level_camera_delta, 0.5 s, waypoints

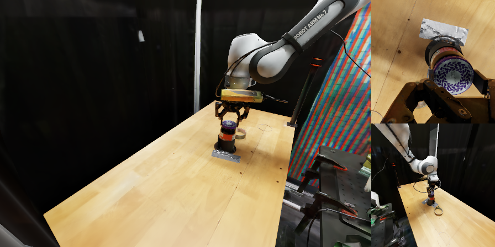R 193 336 583, -1 100 0, -99 -1 17, 66. Camera 470, 0 49 87, 100 0 0

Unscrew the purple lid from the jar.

R500503500499470499459
